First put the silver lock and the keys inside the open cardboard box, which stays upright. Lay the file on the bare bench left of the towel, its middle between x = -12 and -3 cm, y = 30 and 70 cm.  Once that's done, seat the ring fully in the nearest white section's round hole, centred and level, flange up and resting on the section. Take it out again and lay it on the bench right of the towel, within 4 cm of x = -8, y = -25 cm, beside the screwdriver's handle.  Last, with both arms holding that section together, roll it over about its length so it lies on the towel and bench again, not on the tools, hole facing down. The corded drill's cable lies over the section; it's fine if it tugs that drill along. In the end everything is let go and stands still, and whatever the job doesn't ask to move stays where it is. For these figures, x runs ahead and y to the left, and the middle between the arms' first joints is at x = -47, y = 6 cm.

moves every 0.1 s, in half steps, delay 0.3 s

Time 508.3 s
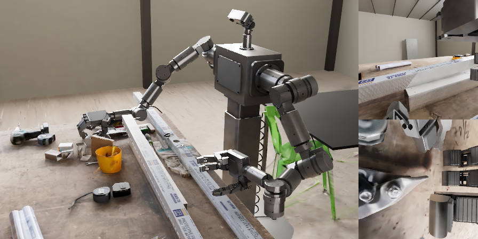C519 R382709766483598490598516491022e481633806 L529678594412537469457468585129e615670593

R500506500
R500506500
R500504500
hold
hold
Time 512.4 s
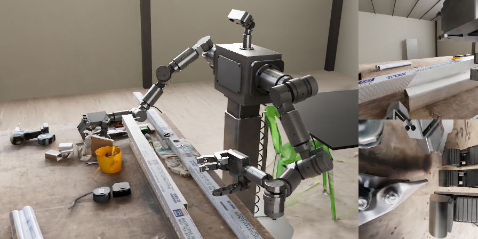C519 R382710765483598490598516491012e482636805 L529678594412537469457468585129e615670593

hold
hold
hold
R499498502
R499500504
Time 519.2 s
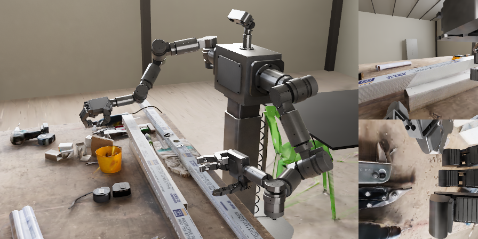C519 R390688755488599500599512488012e475606811 L529678594412537469457468585129e615670593

R508498482503502499500
R510498478505502498500
R514498473
R514498473503502499500
R509500480
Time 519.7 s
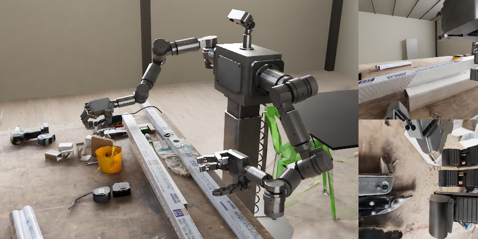C519 R393687749490599503599511487012e475605806 L529678594412537469457468585129e615670593

R509500480503502499500
R510498476503502497500
R514498473503502497500
R513498475
R509500480501502498500
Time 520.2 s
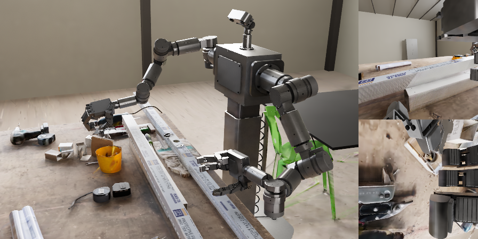C519 R396687743491599507598510485012e476605801 L529678594412537469457468585129e615670593

R508500484503502497500
R509498480
R512498479503500499500
R508498482
R508500484501502498500
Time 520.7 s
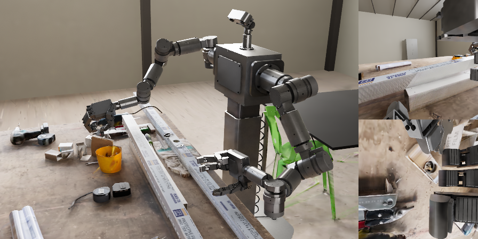C519 R398687737493599509598508484012e478605796 L529678594412537469457468585129e615670593

R507500486
R507500487
R506500489503500499500
R505498491e506494483
R506498489
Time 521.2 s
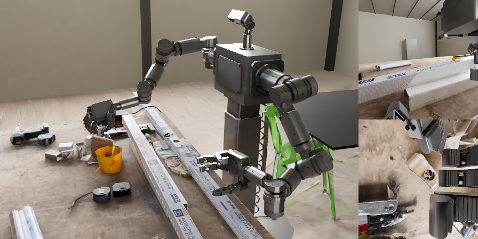C519 R400686733494599511598508484012e479605793 L529678594412537469457468585129e615670593

R505500491503502499500
R503500491
R503500491
R502500494
R504500495
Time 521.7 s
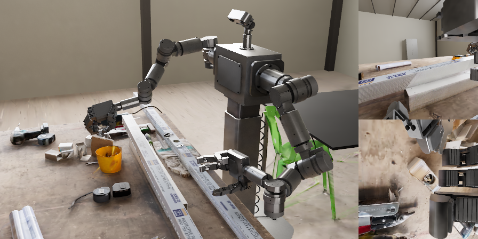C519 R401686730495599513598507483012e481604790 L529678594412537469457468585129e615670593

R504500495
R502500494
R502500494503500499500
R501500496
R504500495
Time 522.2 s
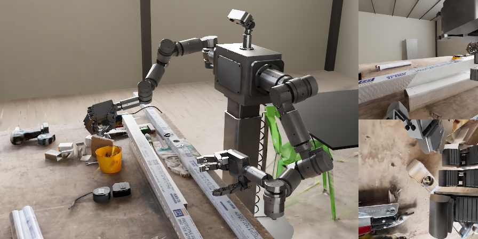C519 R402685729495599513598508483012e481604788 L529678594412537469457468585129e615670593

R504500495
R502500494
R502500494
R503500497
R501500496501502498500
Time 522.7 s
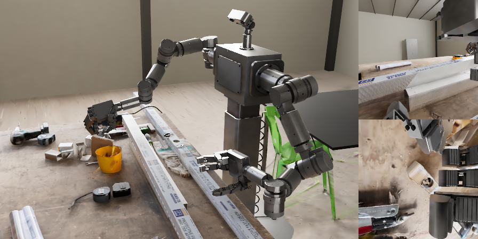C519 R402685728495599514598507483012e482605787 L529678594412537469457468585129e615670593

R501500496
R501500496
hold
hold
hold
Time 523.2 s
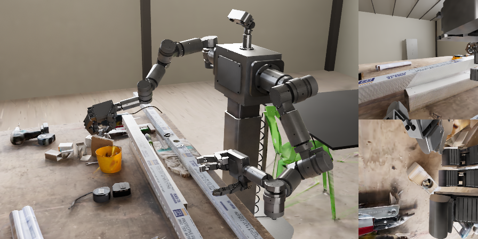C519 R403685727496599514598507482012e482605787 L529678594412537469457468585129e615670593

R495500509499494502500
R487502519497488503500
R483502526495486502500
R482500528497488503500
R489500519499492502500
R488502517497490501500
R485502520496488501500
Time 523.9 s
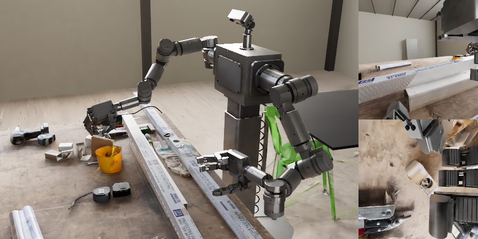C519 R401686729494599510599507489012e480604792 L529678594412537469457468585129e615670593

R482502528497486501500
R483502526497486503500
R489500519499492504500
R490500518497492501500
R486502521496488501500
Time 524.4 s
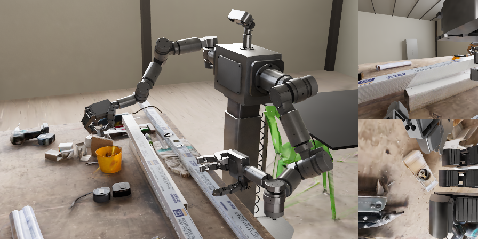C519 R397686734492600506600508500012e477603799 L529678594412537469457468585129e615670593

R483504526497486503500
R483502524499488504500
R489502519499492502500
R490504516497492501500
R490508516497492501500
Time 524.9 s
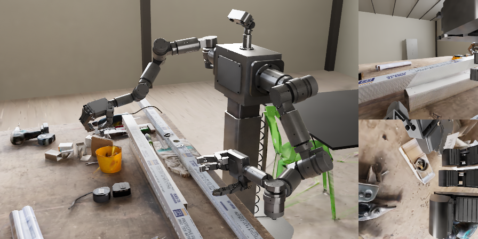C519 R394686739490599501599510510012e475605807 L529678594412537469457468585129e615670593

R492508518499492502500
R493506514499492502500
R493508513499494502500
R495506509
R495506507499496502500
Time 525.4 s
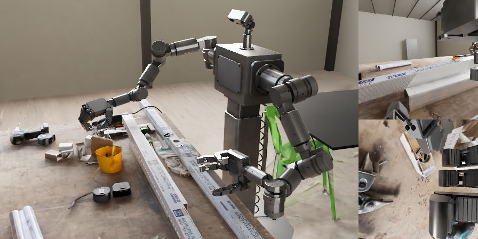C519 R392687743489599497598511517012e475608811 L529678594412537469457468585129e615670593

R497506508
R497508508500496500500
R498506506
R497506508501498503500
R498506506499496502500
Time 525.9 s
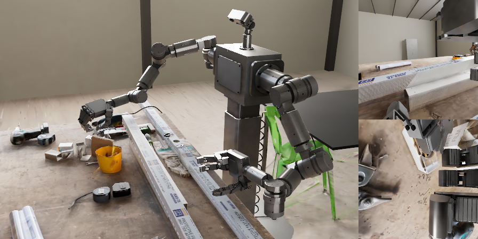C519 R390689745488599496597512520012e475611813 L529678594412537469457468585129e615670593

R499506504
R499506504
R499504504e503514516
R499502504e502516518
R498504506500498500500
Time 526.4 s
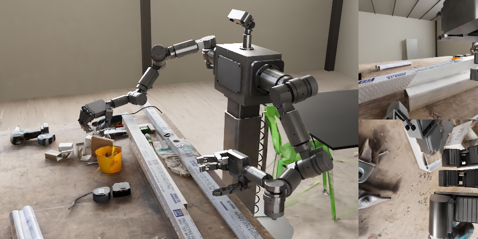C519 R390690747488599495596513523012e475613813 L529678594412537469457468585129e615670593

R499504504
R499504504499498502500
R499504504
R499504504
R499504502500498500500
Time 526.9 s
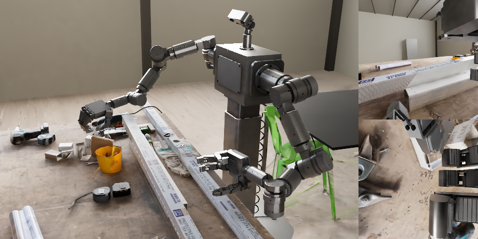C519 R390691748487599495596513524012e475616816 L529678594412537469457468585129e615670593

R499504502e503514510
R499504504e503514510
R499504504500498500500
hold
hold
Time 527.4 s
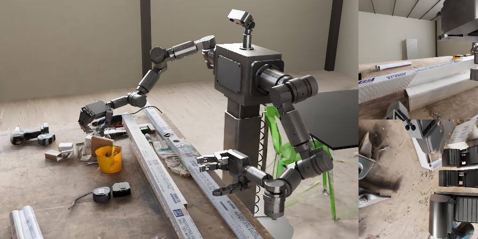C519 R389692748487599494596514525012e476618816 L529678594412537469457468585129e615670593

hold
hold
R499502504
R498504506
R498504506
R498504506
